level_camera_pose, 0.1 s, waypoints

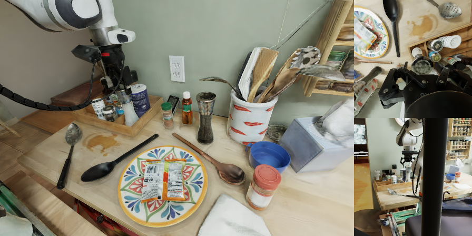R -230 267 567, 0 100 -1, -70 0 71, 88. Camera 449, -5 59 81, 100 8 0
R443567392500600499430500571088

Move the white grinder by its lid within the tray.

R442566392500600500430500571049
